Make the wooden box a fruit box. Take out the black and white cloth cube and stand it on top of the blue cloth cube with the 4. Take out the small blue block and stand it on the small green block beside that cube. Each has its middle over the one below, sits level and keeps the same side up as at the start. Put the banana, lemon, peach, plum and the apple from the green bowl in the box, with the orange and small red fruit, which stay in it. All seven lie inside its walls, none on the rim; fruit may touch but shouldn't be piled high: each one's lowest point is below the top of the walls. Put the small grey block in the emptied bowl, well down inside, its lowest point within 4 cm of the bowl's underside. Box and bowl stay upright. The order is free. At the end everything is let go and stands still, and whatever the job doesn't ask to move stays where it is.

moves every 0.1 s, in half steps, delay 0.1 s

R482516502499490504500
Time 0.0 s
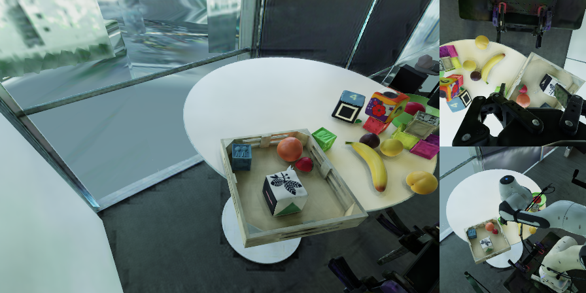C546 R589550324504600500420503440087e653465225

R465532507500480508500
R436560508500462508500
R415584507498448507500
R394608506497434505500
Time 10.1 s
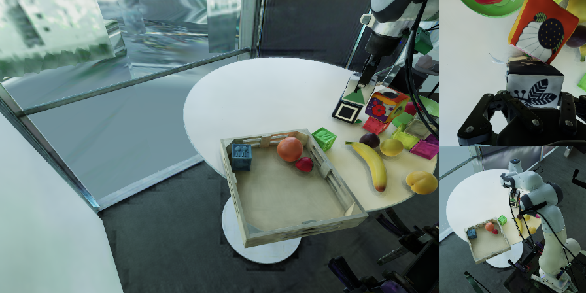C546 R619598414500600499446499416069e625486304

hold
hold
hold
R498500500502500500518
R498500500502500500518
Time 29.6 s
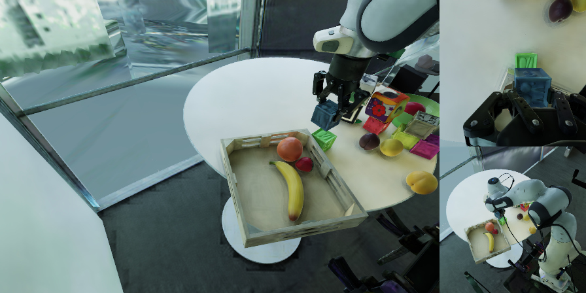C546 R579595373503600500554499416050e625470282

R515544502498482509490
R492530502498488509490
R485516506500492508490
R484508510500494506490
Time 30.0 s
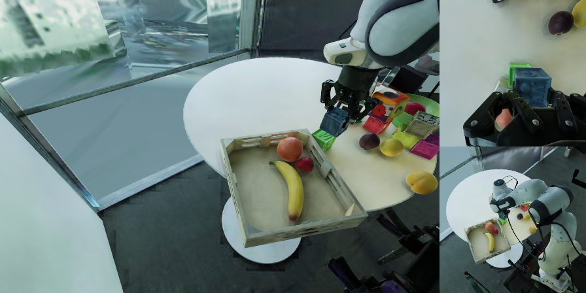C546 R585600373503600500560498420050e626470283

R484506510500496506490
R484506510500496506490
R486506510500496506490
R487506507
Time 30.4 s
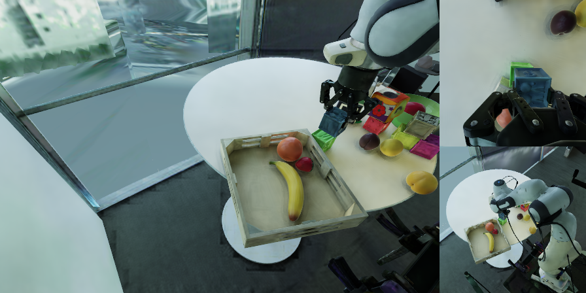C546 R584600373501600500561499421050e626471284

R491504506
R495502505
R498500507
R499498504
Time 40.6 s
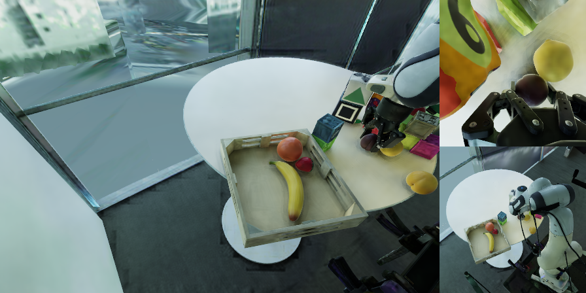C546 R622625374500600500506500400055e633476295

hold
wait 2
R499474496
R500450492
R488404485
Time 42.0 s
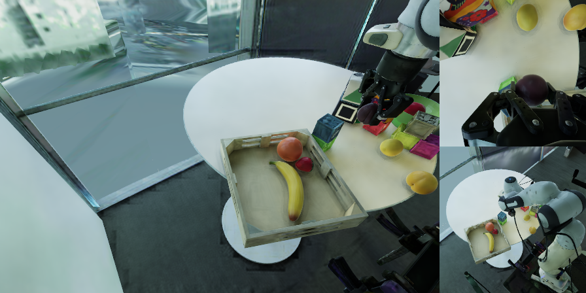C546 R597591365501600501506501400055e631464269

R330504448
R327512453
R325518460
R324538464
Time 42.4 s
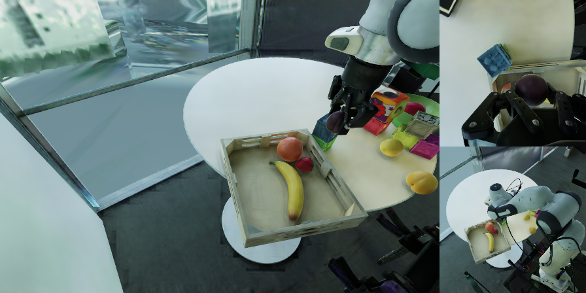C546 R572590355500600502506502400055e627465267

R322556467
R334590472
R342616480
R374630493
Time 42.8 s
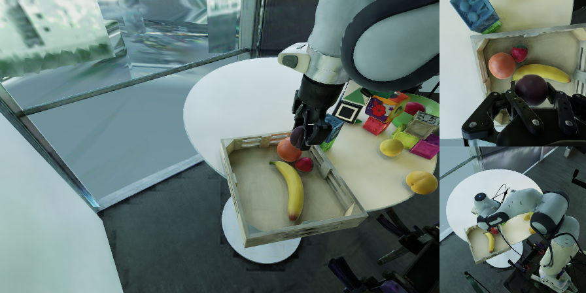C546 R549596346501600501506501400055e619468273

R402636502
R433620511
R454602516
R468576519
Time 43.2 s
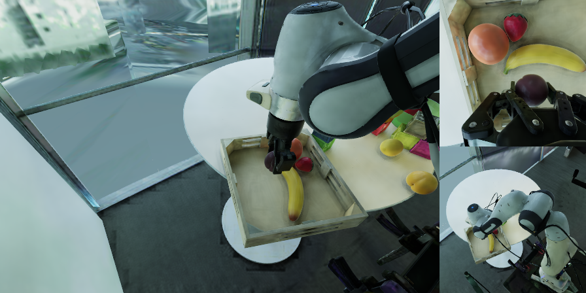C546 R537613342502600500506500400055e610476284

R475558517
R481542513
R484534510
R484526508
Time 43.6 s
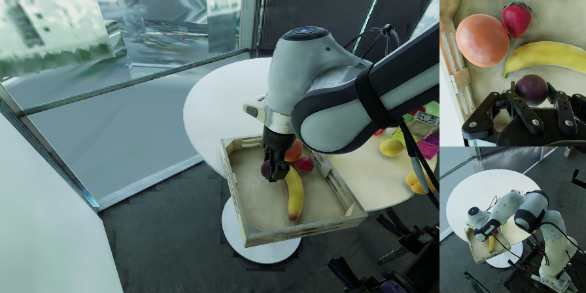C546 R536621343502600499506499400055e607480288

R484520508
R484518508
R484516510
R484516510
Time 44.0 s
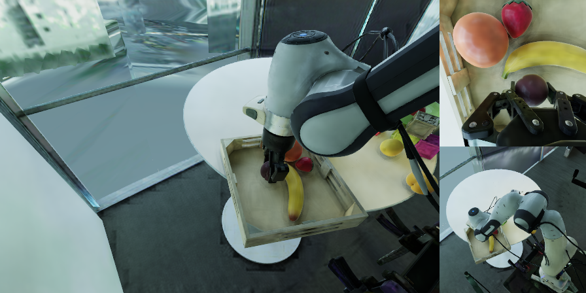C546 R536622343501600500506499400055e606480289

R486514510
R489510507500500502514
R491504506500498502514
R495500503500498500514
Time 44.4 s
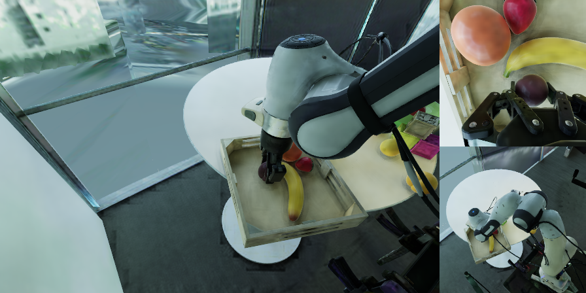C546 R535623343500600500506500400058e606481290

R499498502500500500510
hold
R503498497
R503498497
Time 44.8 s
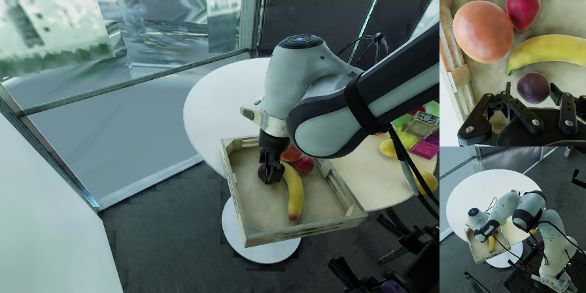C546 R534624344500600500506500400070e606482290

R503498497
R503498497
R503498497
R503498497
R503498497
R503498497
R503498497
R503498497
R509468494
R514440490
R538404486500506500500
R562378482500514500500
R607386475499528502516
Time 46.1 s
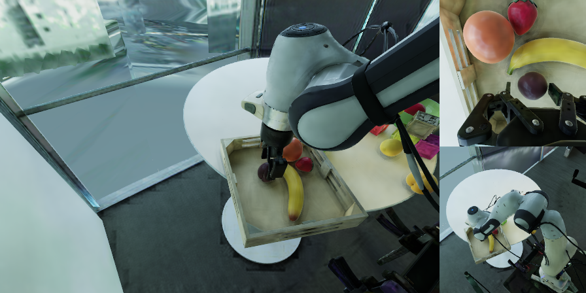C546 R536617345501600501504501400070e608479287

R643402472499538502516
R670436469499546502513
R684460468499550502500
R684482470499554502500
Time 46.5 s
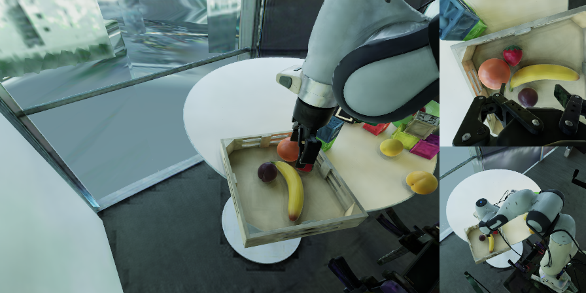C546 R554604344501600500486500401086e619469275

R679492473501554504500
R674500476503556505500
R672502477505556505500
R672504477505556505500
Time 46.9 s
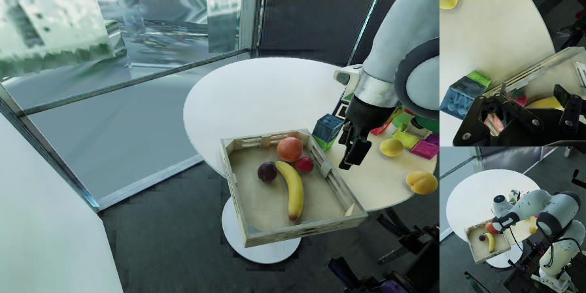C546 R582604342503600498460499408085e628464265

R672504479505556505500
R672502479507556504500
R671502481507556504500
R660502482507552504500
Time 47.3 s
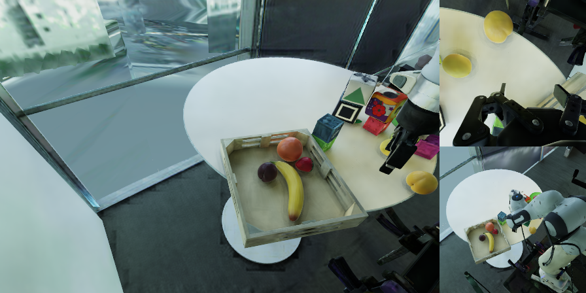C546 R609606339502600497437499423085e635462258

R653502484509548504500
R623500487509538502500
R596500488508530500500
R556496494508518500500
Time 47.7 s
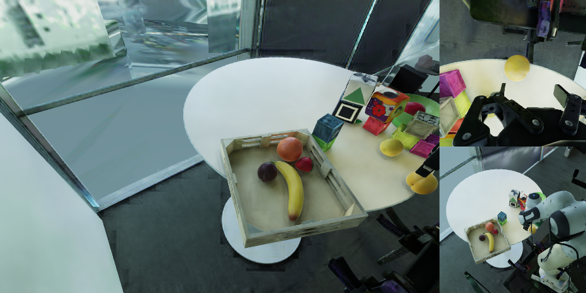C546 R630607336500600497421498439085e639461254

R529496499508510498500
R511494503506504499500
R507494504506502499500
R507494504506502499500
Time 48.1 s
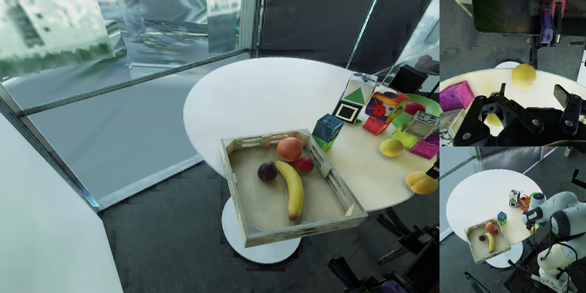C546 R636607335500600497417498444085e640461252

R507494504506502499500
R507496504
R504498501
hold
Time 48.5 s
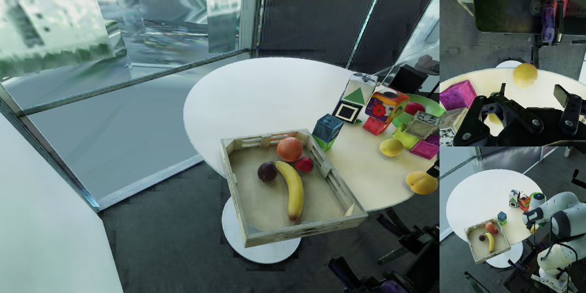C546 R637607336500600499416500445085e640461251

hold
hold
hold
hold
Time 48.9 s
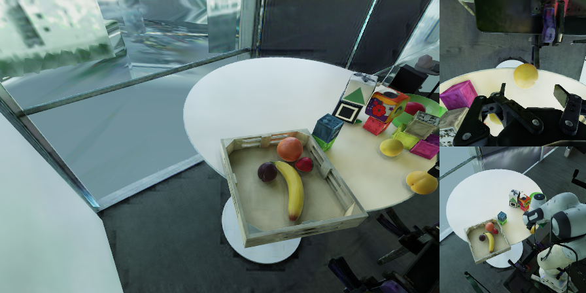C546 R637607335500600500416500445085e640461251

hold
hold
hold
R500530506
R499560513
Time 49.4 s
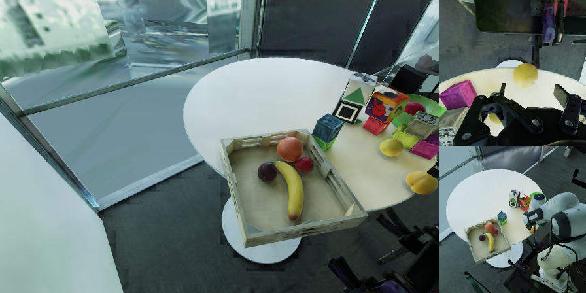C546 R637607335500600500416500445085e640461252

R499584511
R500598506
R499590502
R498576500
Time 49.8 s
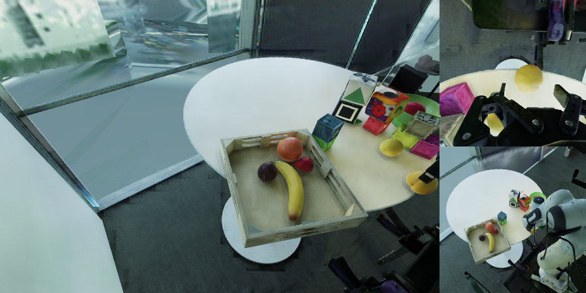C546 R637615336501600502417501445085e639462260

R496556499
R496540499
R497526503
R495516505
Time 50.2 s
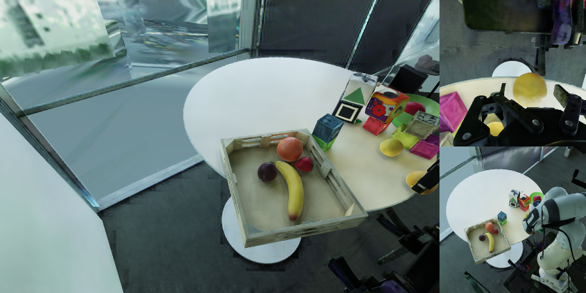C546 R637623334501600501417501445085e638464270

R495512505
R496510507
R496510507
R496510507
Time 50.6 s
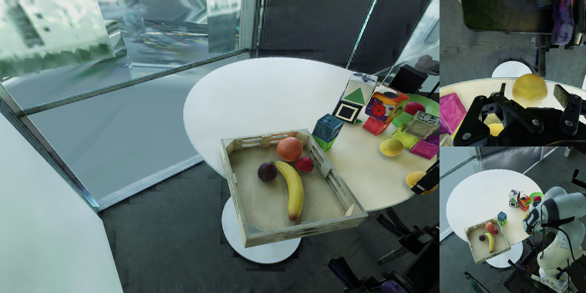C546 R637624334501600501417501445085e638464271

R496508507499500502460
R497506505498498500460
R499504504500498500460
R500502502500498500460
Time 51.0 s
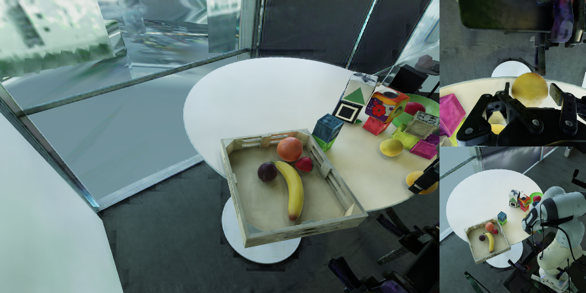C546 R636624335500600500416500446068e638465272

R502498500500498500460
R504500499500498500460
R504500499500500500460
R504500499500500500460
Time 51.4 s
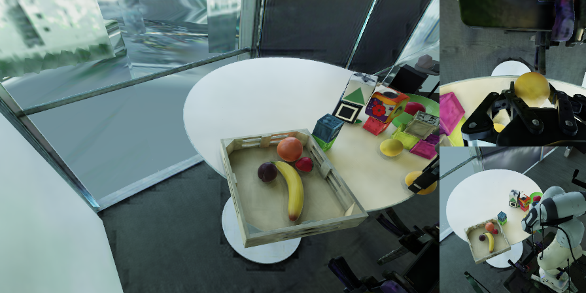C546 R636625335500600500417500445057e638465273

R504500499
R504500499
R503500497
R503500497
R503500497
R503500497
R503500497
R500474494
R495450489
R452424498
R407400507
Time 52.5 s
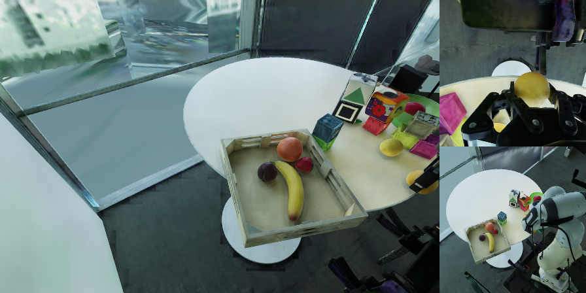C546 R637623336500600500416500445057e638464271

R358400520
R328408529
R316424532
R315440535
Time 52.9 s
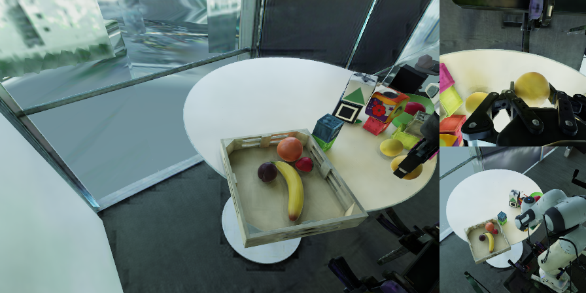C546 R618612340499600501418500443057e636462261

R317450536496506499490
R320456540495506497490
R318462540495506497490
R317464542495506497490
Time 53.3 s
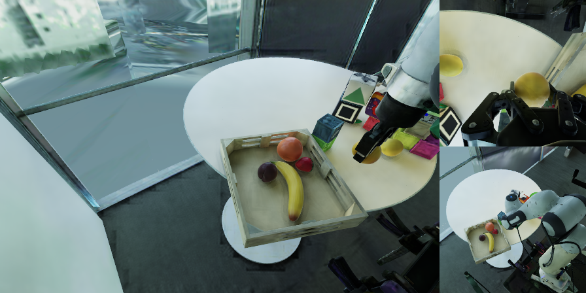C546 R591603345499600503418500443057e631463262

R315466545495506495490
R318466546495504495490
R316472549496504493490
R317480553496504493490
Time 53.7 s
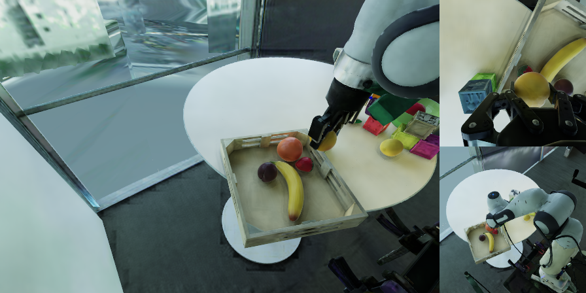C546 R563598351497600501418498443057e623466271

R324520555498504492490
R329556558498504492490
R372598549498504490490
R409622540498504490490
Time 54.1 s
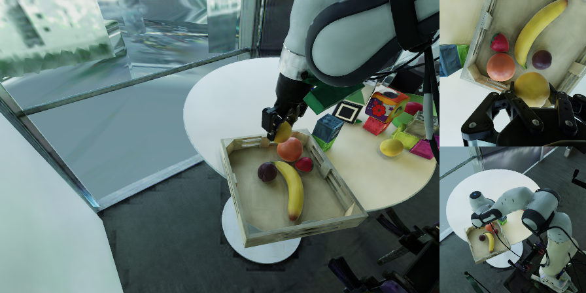C546 R538600357497600501418498443057e613474283

R452614529498506492490
R475592523502506493490
R488560518505504497490
R491534513505504497490
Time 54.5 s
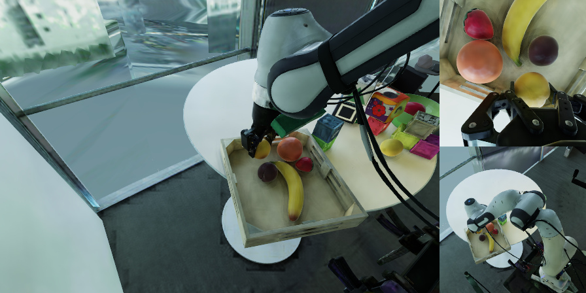C546 R531619359499600497418498443057e604486294

R493514506505504497490
R496506501505504497490
R496498501507504496490
R496498501507502496490
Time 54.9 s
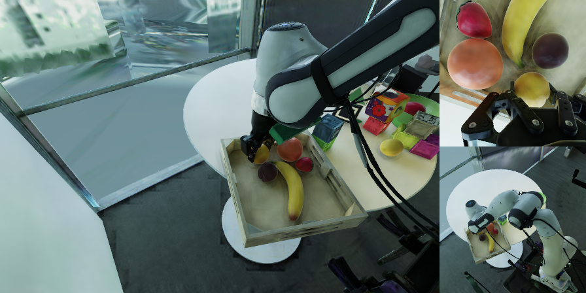C546 R531623360499600497417498444057e603488296

R496498501507502496490
R496498501505502497490
R496498501506504499490
R496498501506504499490
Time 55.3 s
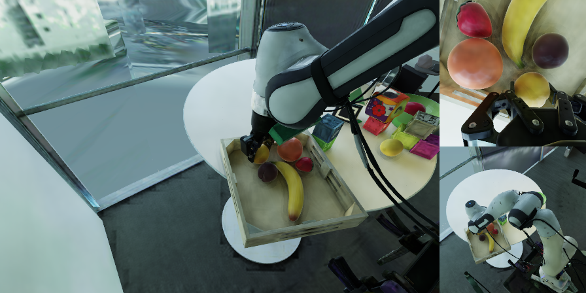C546 R531623360499600498418498443057e603488296

R496498501506504499514
R496498501504504499514
R496498501504502499514
R498496499501502498510
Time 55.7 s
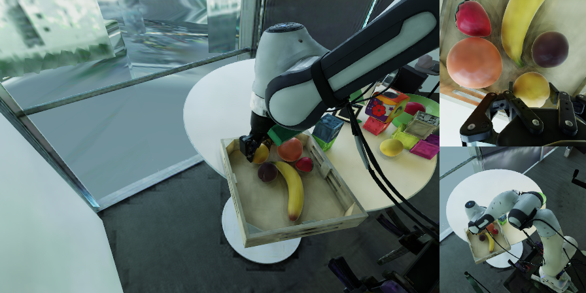C546 R531624360500600499417499444066e602488296

R500494498
R500494498
R500494498
R502494500
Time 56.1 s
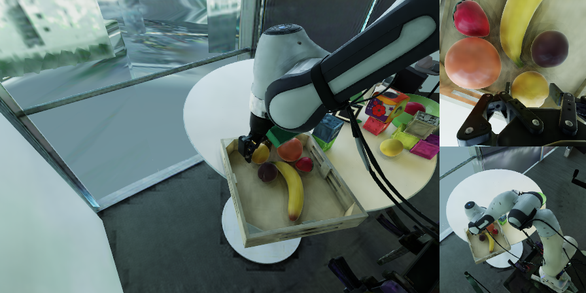C546 R530624360500600500417500445072e602488296

R501494498
R501494498
R501494498
R501494498
R501494498
R501494498
R502496500
hold
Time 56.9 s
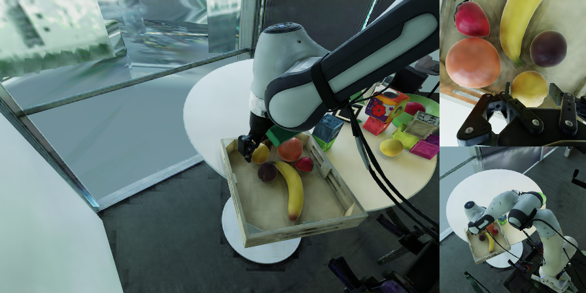C546 R530623360501600500417500445072e602488296

hold
hold
hold
R505470497
R508440492
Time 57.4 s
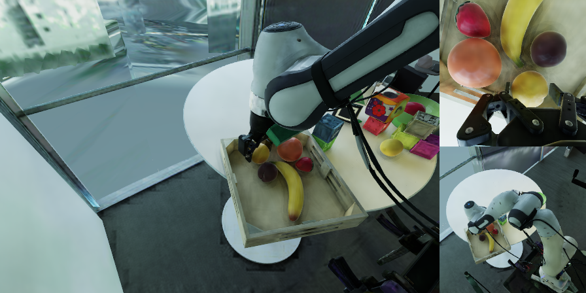C546 R530623360501600500417501445072e603487295

R530394496500504502515
R550360502500508502515
R594364513500514502513
R629382521499520502500
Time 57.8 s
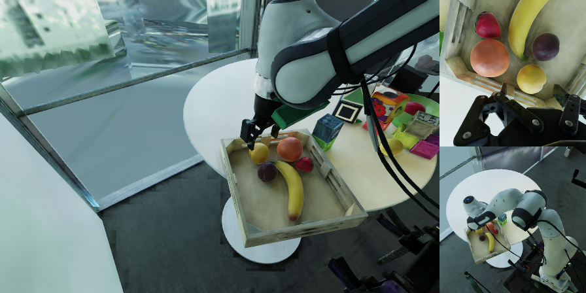C546 R534609362502600501415502447085e607482291

R656420528497524505500
R670452535497526505500
R672474537497528505500
R670482537497528505500
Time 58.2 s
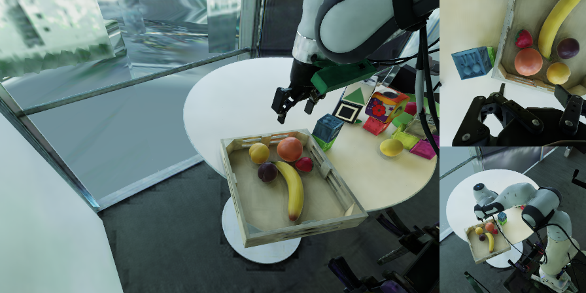C546 R556595370503600501409503459087e618473284

R666482536498528507500
R662480537498528507500
R660478538500528506500
R658476538500528506500
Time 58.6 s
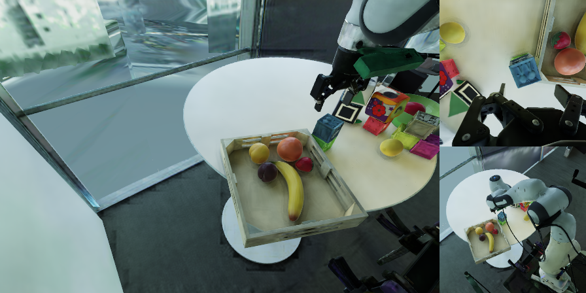C546 R584593378503600500403503475087e625470282

R657476541500528506500
R657476541500528508500
R656476545500528508500
R654476547500528508500
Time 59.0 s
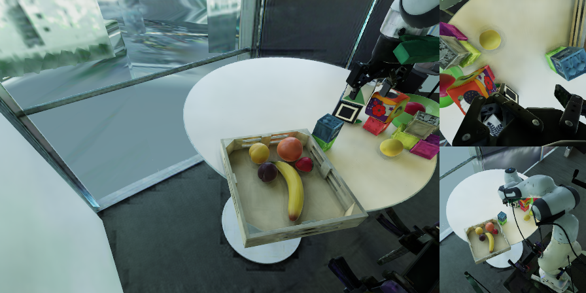C546 R610589386504600500400504491087e631469281

R652476554500528508500
R651476559500528506500
R651480565500526506500
R652486571500526506500
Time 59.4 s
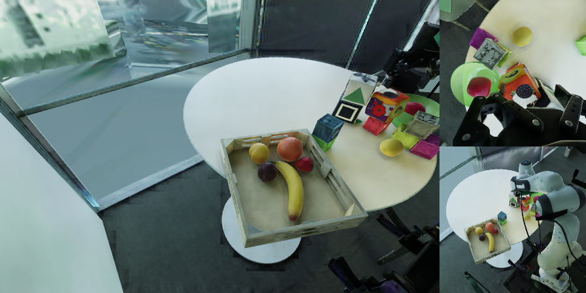C546 R637584392503600500400503508087e637469283

R653504581501526506500
R653522589501526506500
R625564584501522506500
R596602579500516506500
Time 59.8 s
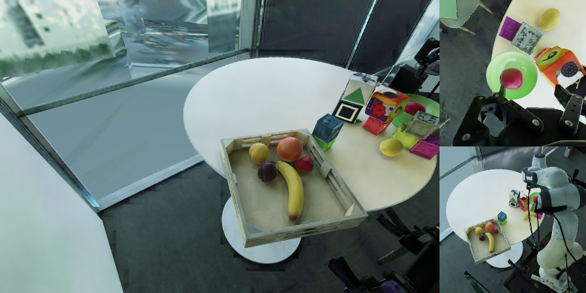C546 R662582399503600500403503524087e641472289

R551616553500508506500
R518616537
R500580531505498503500
R494542526507496502500
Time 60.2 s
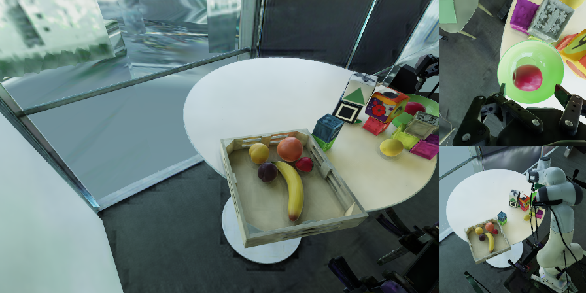C546 R672597403502600497405503530087e644479299

R494514526509496504500
R492500527509496504500
R494500524509496504500
R493502522507496504500
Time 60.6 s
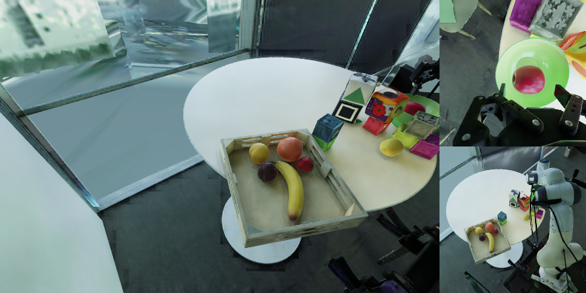C546 R671600404502600497404502530087e644481301

R496504517505498503500
R499506511
R502508508
R503508505
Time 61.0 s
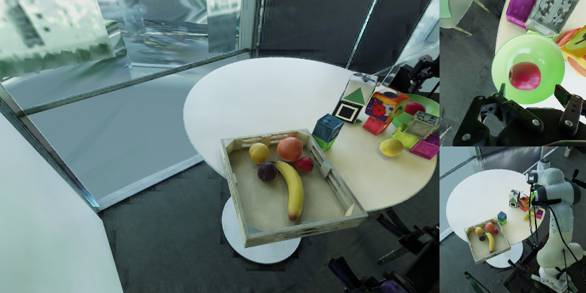C546 R670600406500600500404500528087e644481301

R505506503
R502502501
hold
hold
